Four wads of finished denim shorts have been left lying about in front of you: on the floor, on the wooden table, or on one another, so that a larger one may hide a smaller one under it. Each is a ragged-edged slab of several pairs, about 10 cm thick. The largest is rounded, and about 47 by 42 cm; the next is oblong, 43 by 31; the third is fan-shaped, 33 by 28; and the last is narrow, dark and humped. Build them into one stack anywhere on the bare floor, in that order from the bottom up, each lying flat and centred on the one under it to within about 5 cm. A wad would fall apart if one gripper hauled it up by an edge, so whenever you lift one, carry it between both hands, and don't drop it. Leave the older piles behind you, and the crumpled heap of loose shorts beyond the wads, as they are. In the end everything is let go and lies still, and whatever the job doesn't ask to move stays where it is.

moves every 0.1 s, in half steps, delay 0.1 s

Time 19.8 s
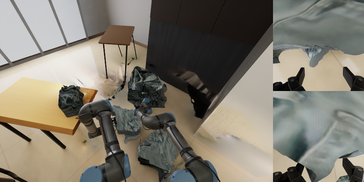C545 R519846477471596501436479574087 L442844432520595524526519405088

R489504490 L499504475499478498500
R487504487 L500506477499478498500
R489504483 L496506474499478498500
R491504482 L493504474500478500500
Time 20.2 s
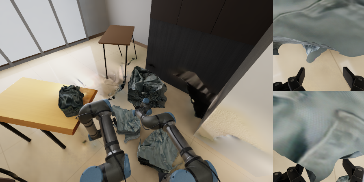C545 R518846476471596502435479573088 L441844428516595528540519411088

R493504481 L491504470499478498500
R493502481 L490504473499478498500
R495504480 L490504473497478499500
R495504477496498500500 L490504473497476499500
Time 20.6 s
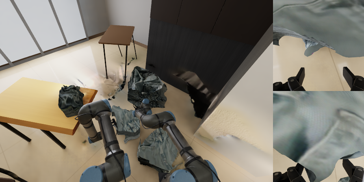C545 R518846474471596502435479573088 L439844424513595529551519416088

R495502477 L491504475497476499500
R495502477 L491504477499476498500
R497500476497500499500 L489504479499478498500
R497500476496500498500 L489504479499478498500
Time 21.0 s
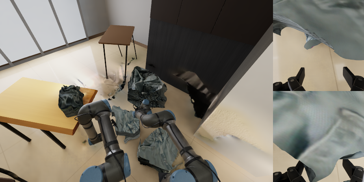C545 R518847470471596500435480573088 L437844420508595530564518426088

R498498471494500499500 L488504481497478499500
R498498471494498499500 L491504485497478499500
R498498478 L494504490499486498500
R499498479 L497502492499490498500
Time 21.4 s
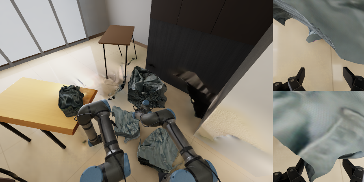C545 R518846465472596497435483574088 L434844418505595530574517435088

R499498479497500499500 L496504490499490498500
R501498476496500498500 L498504489497488499500
R501498483 L497502492499490498500
R503500482496498498500 L500502493499492498500
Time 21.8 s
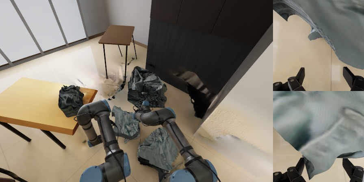C545 R519846462473596496434485574088 L433844416503595530578516440088

R502500485 L500502496499492498500
R504500483 L501502497499494498500
R502500485 L501502497499494498500
R502498487497500499500 L501500497
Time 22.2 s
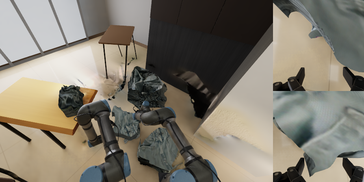C545 R519846459474596494434486574088 L433844416503595530581515443088

R500498488 L501500497500496500500
R501498490 L499500498500496500500
R501498490
R499498491497500499500 L501500497
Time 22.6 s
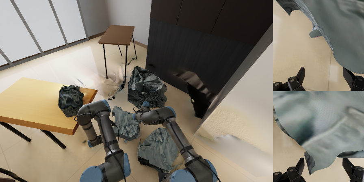C545 R520846457474596493434487574088 L433844415502595530582515445088

R500498493 L501500497499496498500
R499498494
R500498496
R500498496
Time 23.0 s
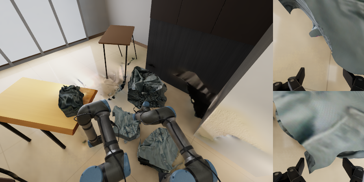C545 R521846456474596492434488574088 L433844415503596529583514447088

R500498496
R499498494 L498500501500498500500
R499498494
R499498494499498498500 L497500499500496500500
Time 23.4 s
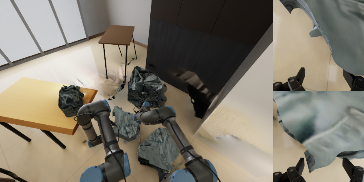C545 R521846455474596492434488574088 L433844415503596529584514447088

R500498496
R500498493
R500500493
R500500493498500501500 L502500499500498500500
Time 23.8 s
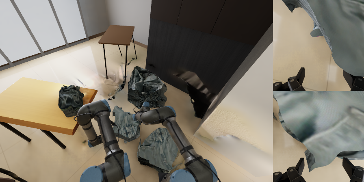C545 R521846454475597492434489574088 L433844415502596529584514448088

R498500497
hold
hold
hold
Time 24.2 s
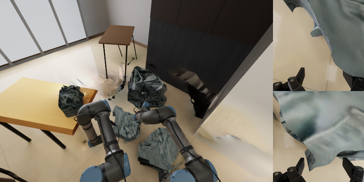C545 R521846454475596491434489574088 L433844415502596529585514449088

R500500507 L502500499
R501500516497498499500 L503500498500498500500
R502500518 L505502497
R502504511499496498500 L504502495500496500500
R498506508499494498500 L506502494
